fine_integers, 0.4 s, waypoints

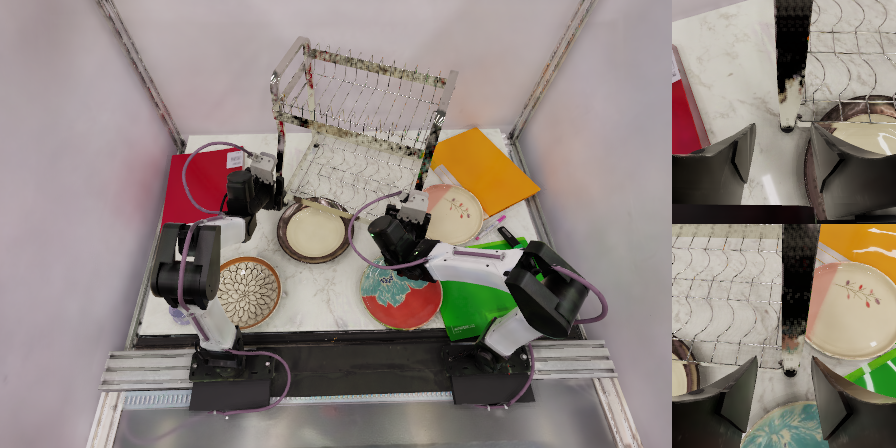R 327 -132 129, 90 -28 -34, -30 -95 -1, 54. L 461 224 107, 86 -32 -39, -35 -94 -2, 55. Camera -185 47 970, 52 0 -85, -2 -100 -1
32677,-13152,12930,24113,-3809,16967,5444,46108,22440,10712,24355,-4568,16141,5527

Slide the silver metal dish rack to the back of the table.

33579,-13931,11520,24287,-3520,16744,5432,48005,21331,11674,23915,-4503,16450,5436
